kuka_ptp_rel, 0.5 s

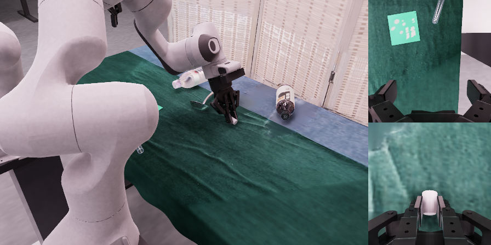R joints 58 50 -40 -106 5 134 67, 580 -115 24, 0 -48 -88, -100 0 0, 17. L joints -1 -41 0 -154 -1 113 45, 325 245 311, -2 -1 -100, -100 0 2, 85. Camera -159 -675 639, 55 60 -57, 74 -68 0

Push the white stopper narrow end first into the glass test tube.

R: PTP_REL {A1 0.08, A2 -0.30, A3 -0.10, A4 -0.29, A5 -0.11, A6 0.25, A7 -0.01}
R: GRIP(39.2)
L: PTP_REL {A1 -2.65, A2 0.32, A3 -0.81, A4 -4.12, A5 -2.69, A6 4.35, A7 0.18}
L: GRIP(47.0)
